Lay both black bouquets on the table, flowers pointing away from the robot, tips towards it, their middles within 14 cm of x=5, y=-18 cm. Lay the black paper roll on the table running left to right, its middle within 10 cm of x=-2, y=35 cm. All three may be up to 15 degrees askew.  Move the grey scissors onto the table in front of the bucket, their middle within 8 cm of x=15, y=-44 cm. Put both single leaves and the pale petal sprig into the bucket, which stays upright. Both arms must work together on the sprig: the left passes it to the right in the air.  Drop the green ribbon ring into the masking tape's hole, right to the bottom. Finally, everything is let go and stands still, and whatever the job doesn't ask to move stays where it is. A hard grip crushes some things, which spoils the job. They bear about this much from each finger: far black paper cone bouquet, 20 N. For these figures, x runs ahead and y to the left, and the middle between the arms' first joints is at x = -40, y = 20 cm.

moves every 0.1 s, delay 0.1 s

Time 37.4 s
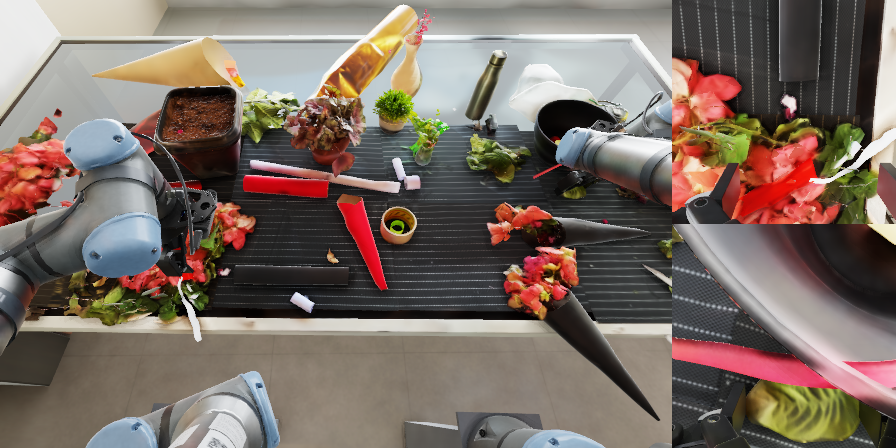C560 R661687384495599516596500527075 L426657322500600500499500400088

R521449488
R522447488
R520446495500503499490
R517447503501506499490
R506455523501512498490
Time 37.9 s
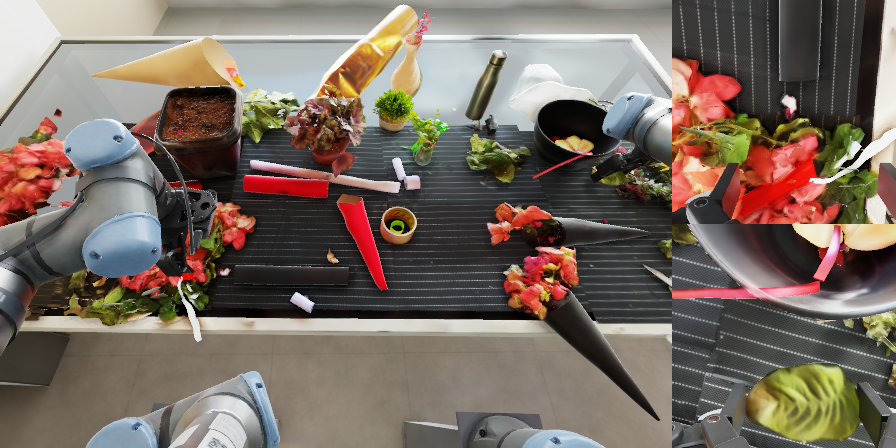C560 R669667379495599516596500527075 L426657322500600500499500400088

R498463538502517498490
R492470548501519498490
R492474545501518499490
R494480536501514499490
R495486527501511499490
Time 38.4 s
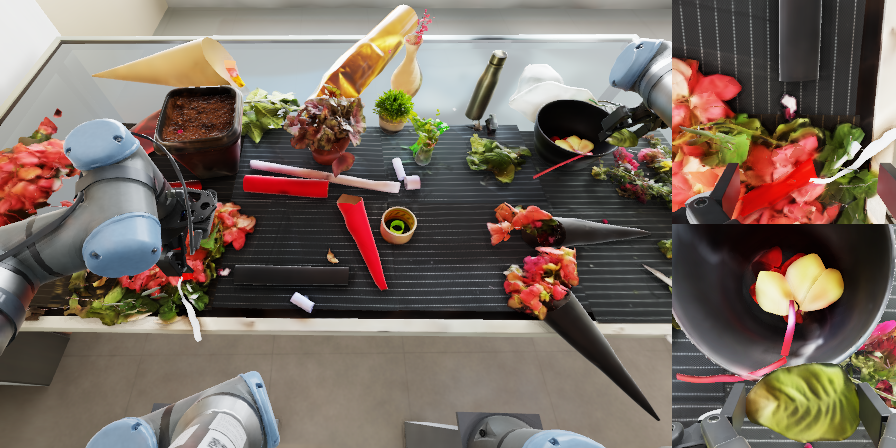C560 R669648396503598518600497501075 L426657322500600500499500400088

R498495513500506499490
R499499506
R500502501
R499502501
R499502501
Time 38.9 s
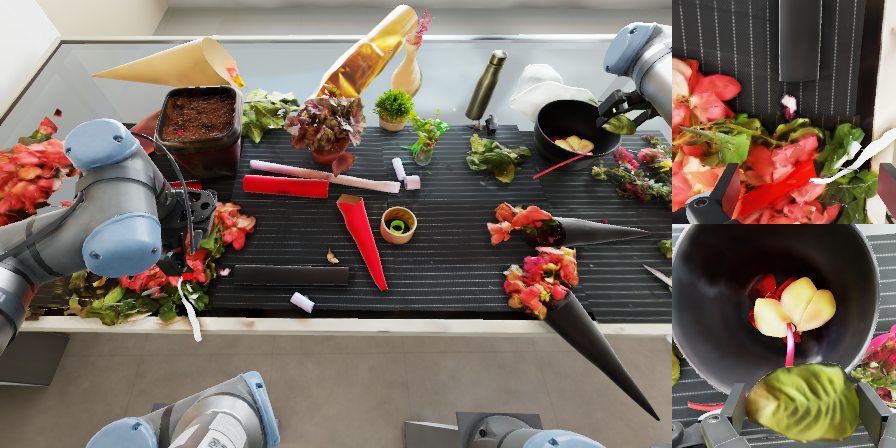C560 R668646401505598519600496493075 L426657322500600500499500400088

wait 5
R499516513500502500490
R494553542501507500490
R488587565502512499490
R487584559502512499490
R492545530501506499490
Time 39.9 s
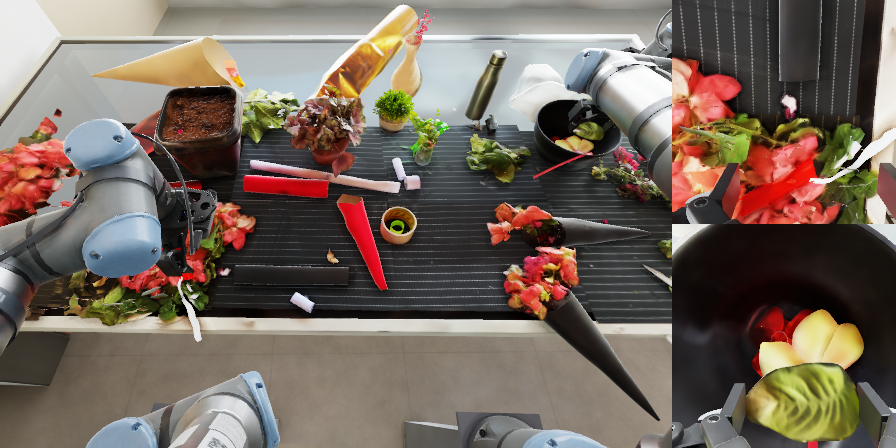C560 R665666416508598519599496484075 L426657322500600500499500400088

R498512509
hold
hold
hold
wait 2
R500499500500500500514
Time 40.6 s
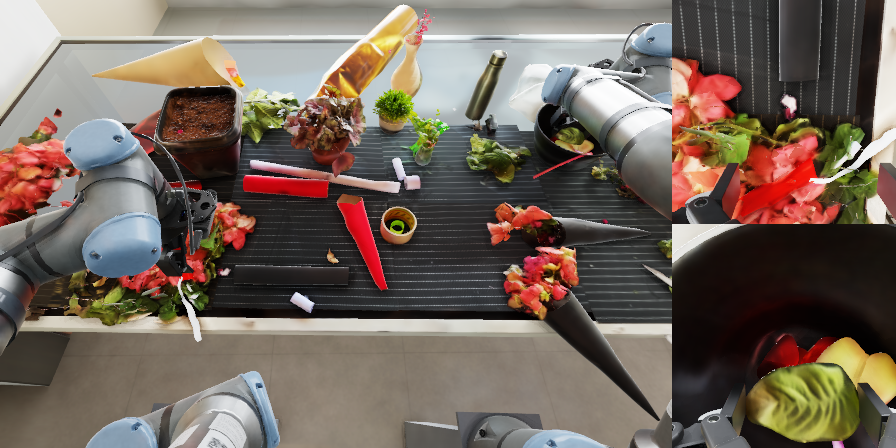C560 R664674421509598519598495480075 L426657322500600500499500400088

R500499500500500500510
R500490499500500500510
R499481498
R498467495
R497459493500499500500
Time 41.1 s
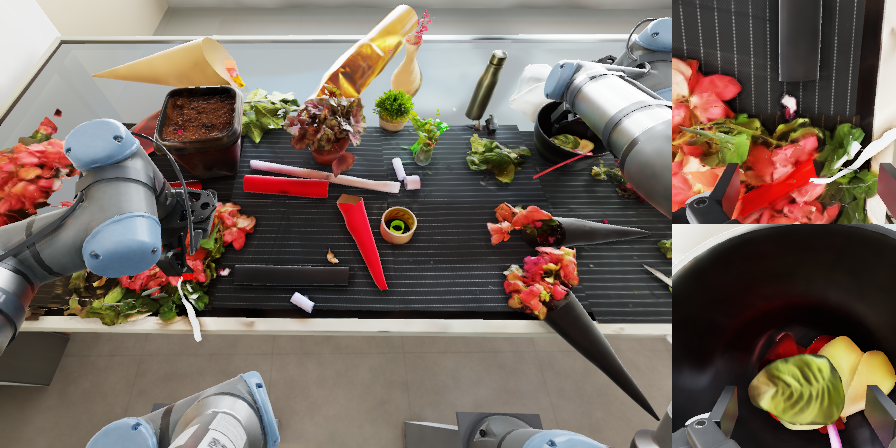C560 R664670420509598519598495480085 L426657322500600500499500400088

R496465488499497500500
R495475486498494500500
R496489489498496501500
R498495495
hold
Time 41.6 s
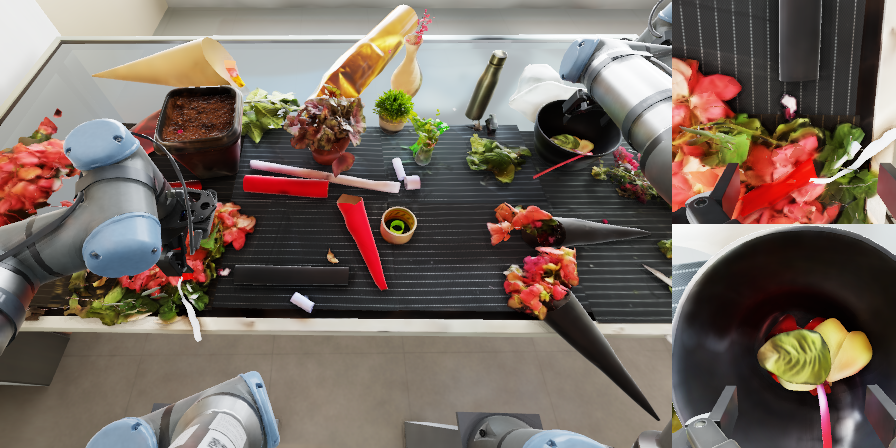C560 R662658416508598518599495486085 L426657322500600500499500400088

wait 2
R500499497500499500500
R496496489500498500500
R491491477499495500500
R486484464498494499500
R481482453497491499500
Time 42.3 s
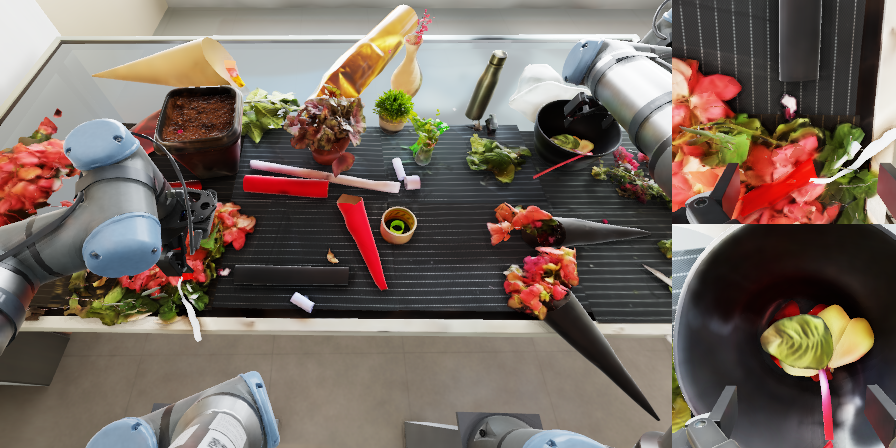C560 R660657411507598517599495489085 L426657322500600500499500400088

R477481441497490499500
R474483430497488500500
R471484421497487500500
R469490412496485500500
R468494406496485500500
